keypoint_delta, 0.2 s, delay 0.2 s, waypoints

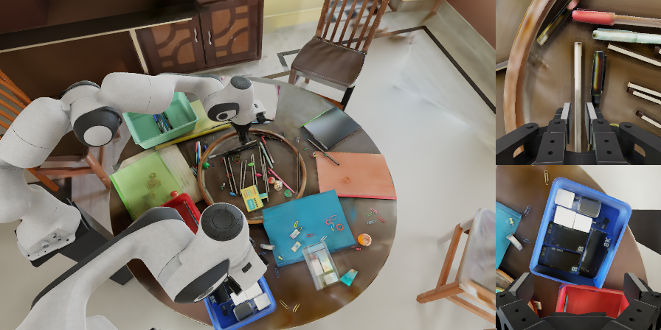R -42 805 180, 0 100 0, -73 0 -69, 85. L -22 1055 756, 0 100 1, 42 1 -91, 15. Camera 1122, 0 86 51, 100 0 0

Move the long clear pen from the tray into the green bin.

L501503502503500494499501502
